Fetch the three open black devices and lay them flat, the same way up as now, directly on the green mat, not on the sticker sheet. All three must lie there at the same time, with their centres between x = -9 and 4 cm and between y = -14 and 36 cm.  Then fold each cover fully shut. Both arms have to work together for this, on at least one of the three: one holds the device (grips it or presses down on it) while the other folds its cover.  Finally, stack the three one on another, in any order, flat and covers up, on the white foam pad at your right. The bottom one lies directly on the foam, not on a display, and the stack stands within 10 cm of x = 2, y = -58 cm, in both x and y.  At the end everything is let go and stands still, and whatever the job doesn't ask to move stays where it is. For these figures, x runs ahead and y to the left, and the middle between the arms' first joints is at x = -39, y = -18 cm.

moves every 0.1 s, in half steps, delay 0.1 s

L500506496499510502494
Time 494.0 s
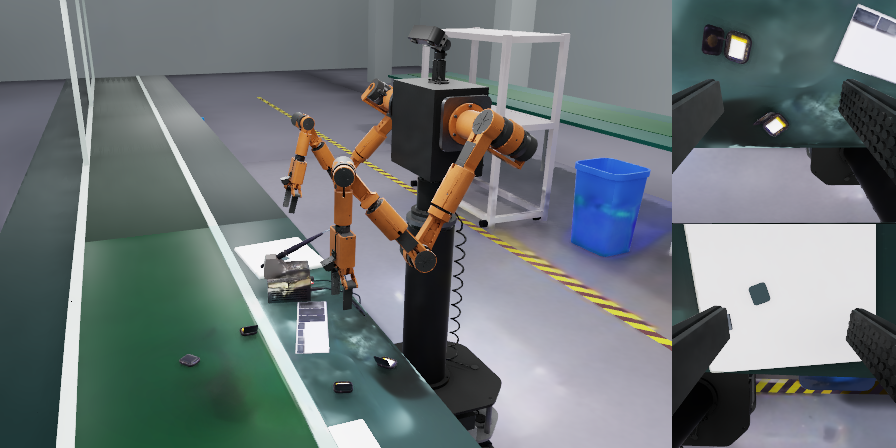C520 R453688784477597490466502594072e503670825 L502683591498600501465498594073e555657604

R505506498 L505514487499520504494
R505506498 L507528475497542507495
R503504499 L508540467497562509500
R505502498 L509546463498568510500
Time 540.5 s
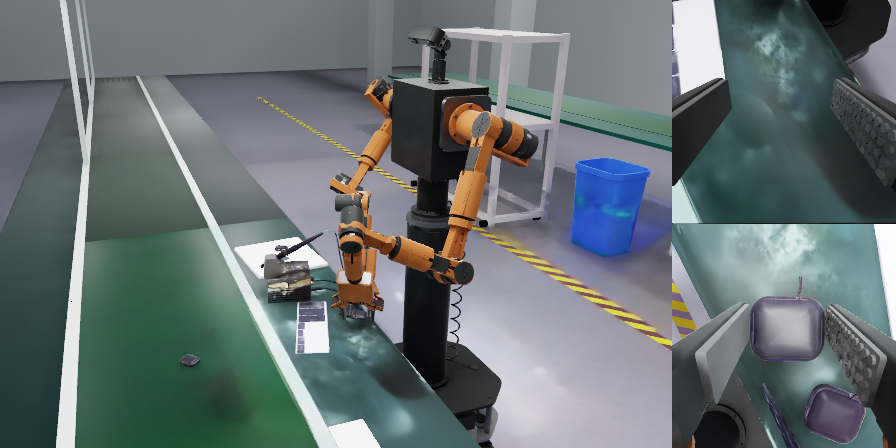C520 R514720650494591460401499512049e517663759 L514699602507584554599500487065e572658587

R424406555
R419406557
R419406557e418470525
R418408559500502500490e419466528
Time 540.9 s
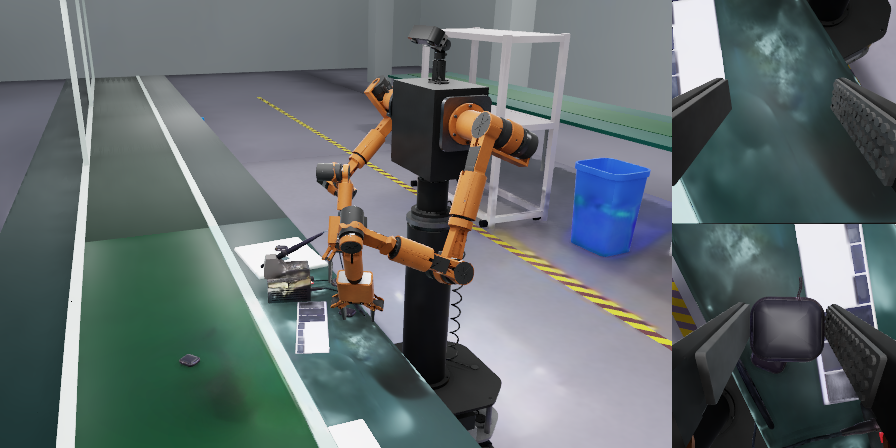C520 R497697664494591460401499513049e502659764 L514699602507584554599500487065e572658587

R417410563
R418416570
R416422577
R418434589500502500490
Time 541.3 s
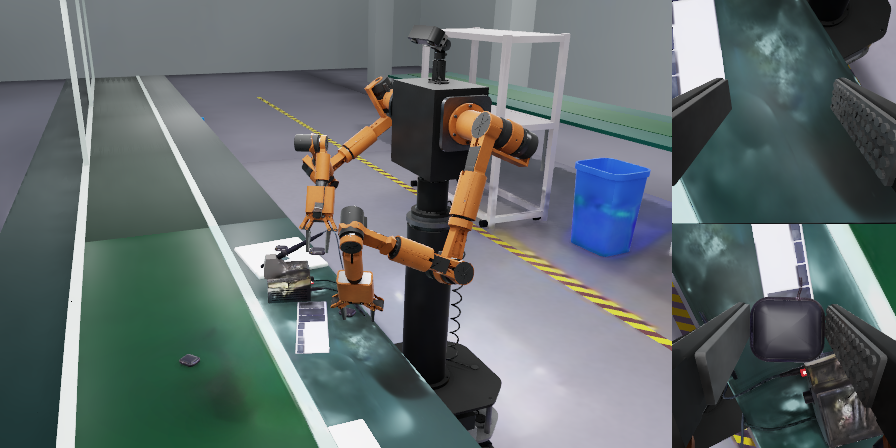C520 R480678679494591460401499514049e487653772 L514699602507584554599500487065e572658587

R421444597
R424462606e474504563
R430478615500504500490e486514572
R438502622
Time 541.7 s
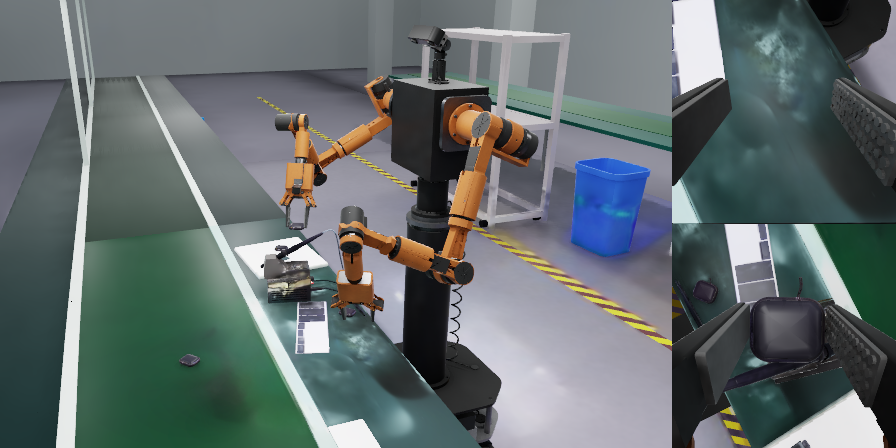C520 R466670699494591460401499514049e480651783 L514699602507584554599500487065e572658587

R443516624
R449536626
R456550624
R465562617
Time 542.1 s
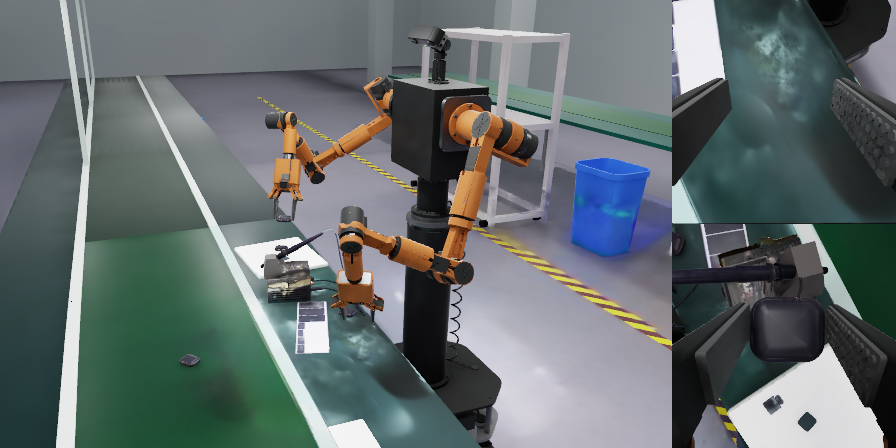C520 R454675725493592460401499515049e479655805 L514699602507584554599500487065e572658587

R470572615e554536612
R476582611500504500490e567534608
R480588606
R482594606
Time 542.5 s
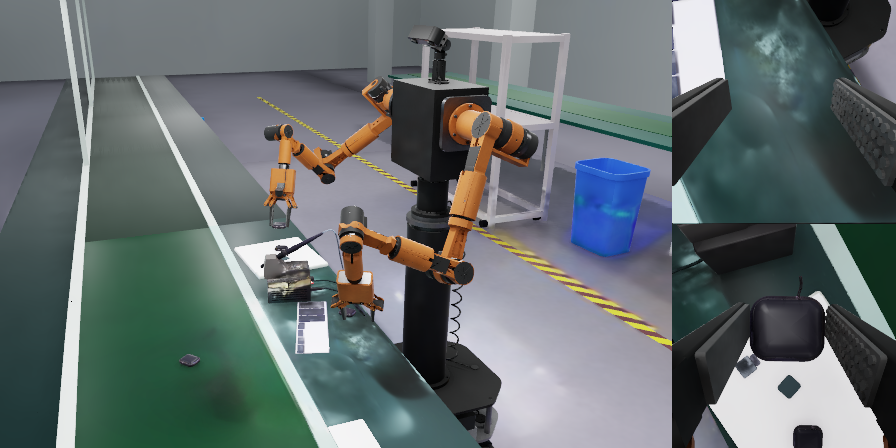C520 R448690749493591460401499515049e490662829 L514699602507584554599500487065e572658587

R485594603
R488588596
R487584591
R491558565
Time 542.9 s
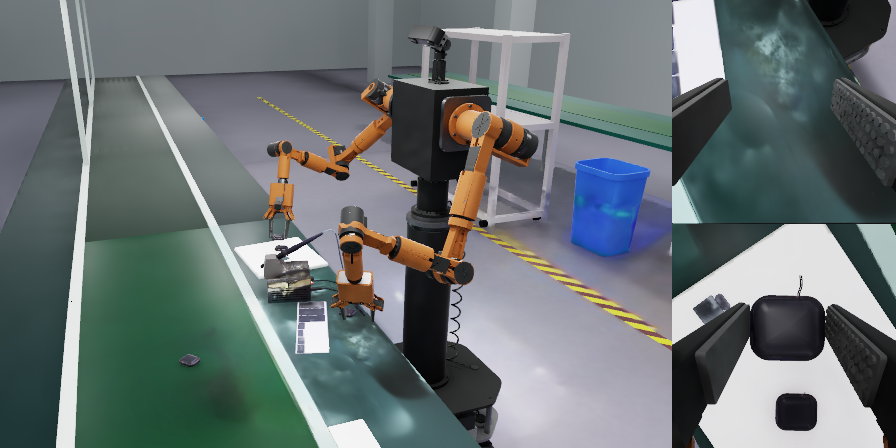C520 R445709770493591460401499515049e503663848 L514699602507584554599500487065e572658587

R495536541
R497516518
R499504504
hold
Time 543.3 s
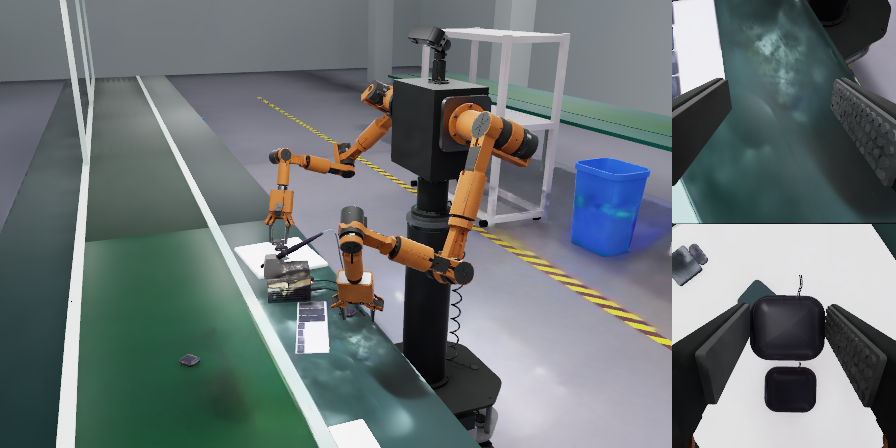C520 R444716777493592461401499516049e509663854 L514699602507584554599500487065e572658587

hold
hold
R502506522
R507514543
R510528564
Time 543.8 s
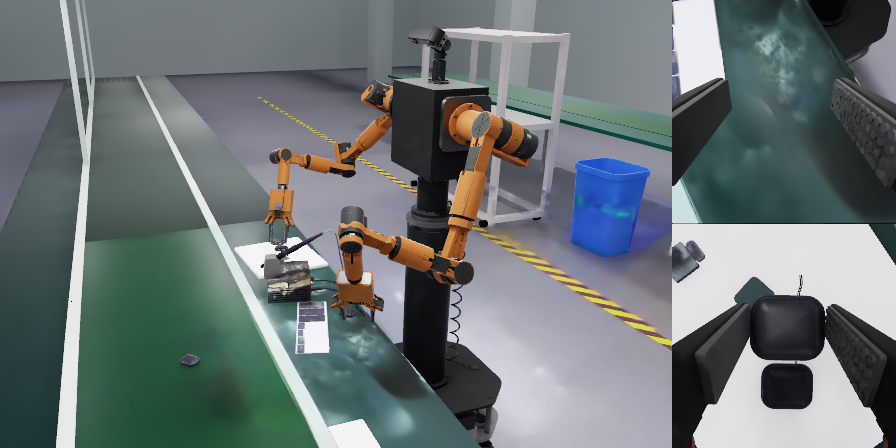C520 R444717780493591460401499516049e510662856 L514699602507584554599500487065e572658587

R513536575
R508532548
R501526513
R502514501500500500519
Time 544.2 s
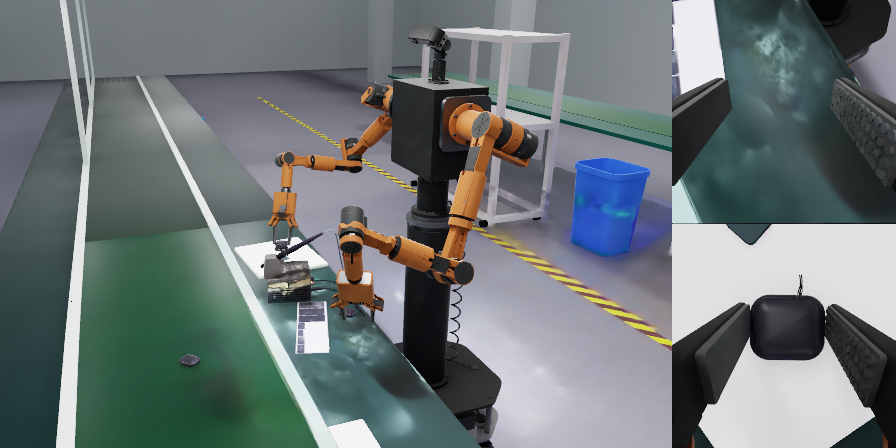C520 R445723792493592461401499516049e516660863 L514699602507584554599500487065e572658587

R502504501500500500519
R500502500500500500515
R500500500500500500505
hold
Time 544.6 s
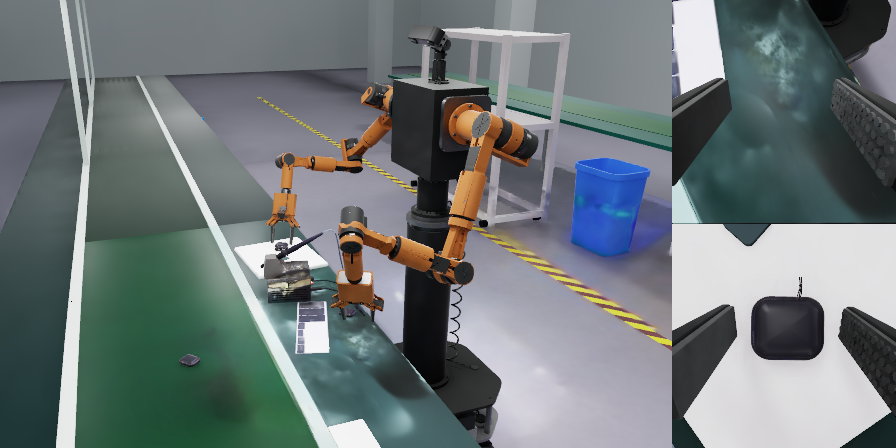C520 R445724791492591460401499516065e517660863 L514699602507584554599500487065e572658587

hold
R498484499
R500466500
R502438471500502500500
R504416444
